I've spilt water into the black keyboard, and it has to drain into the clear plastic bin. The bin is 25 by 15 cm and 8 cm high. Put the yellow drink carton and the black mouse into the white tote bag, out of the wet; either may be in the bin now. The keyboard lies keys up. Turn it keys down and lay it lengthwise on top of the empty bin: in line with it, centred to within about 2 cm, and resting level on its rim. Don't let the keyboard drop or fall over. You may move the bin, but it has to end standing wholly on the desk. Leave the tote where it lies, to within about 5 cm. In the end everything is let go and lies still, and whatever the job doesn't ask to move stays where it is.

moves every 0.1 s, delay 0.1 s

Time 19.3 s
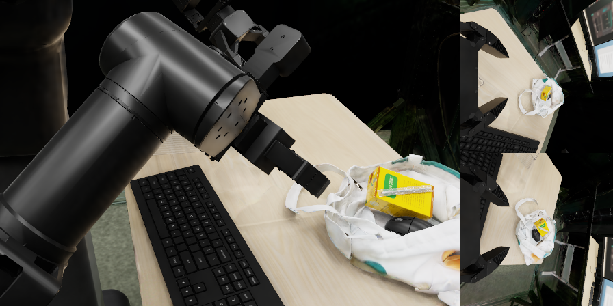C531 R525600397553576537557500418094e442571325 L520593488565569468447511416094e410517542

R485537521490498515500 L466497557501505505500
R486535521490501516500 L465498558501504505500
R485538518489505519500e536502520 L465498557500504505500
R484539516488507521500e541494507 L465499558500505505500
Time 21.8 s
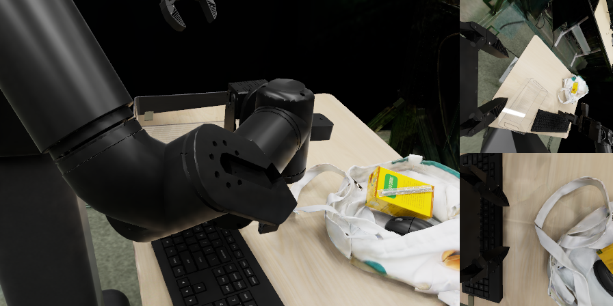C531 R510639416497600499535500406094e486564341 L483590546544579457430500429094e392496540

R497519500e508494500
R489510496e505494490
R483503489
R473501484500502500500
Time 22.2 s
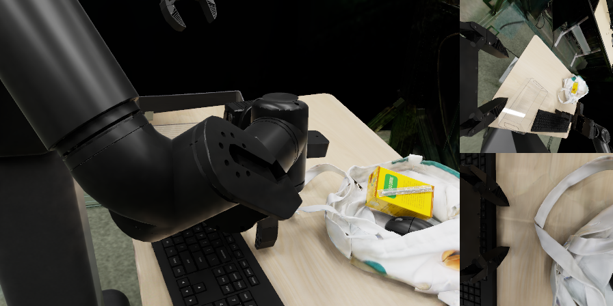C531 R506643414497600498535500406094e486563339 L483590546544579457430500429094e392496540

R471501479500503500500
R478502484e495495478
R481501487500501501500e499493481
R482500486500502501500
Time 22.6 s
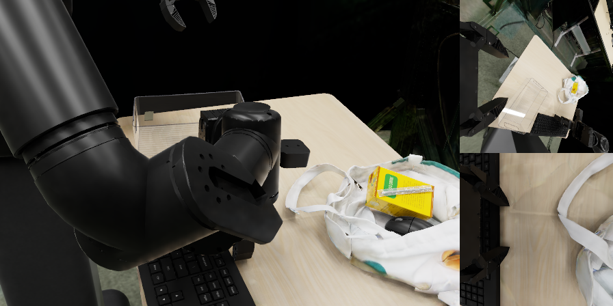C531 R499643408498600499531499405094e482562331 L483590546544579457430500429094e392496540

R480501485
R484501490500501501500
R487501492
R488502492500501501500e501493490
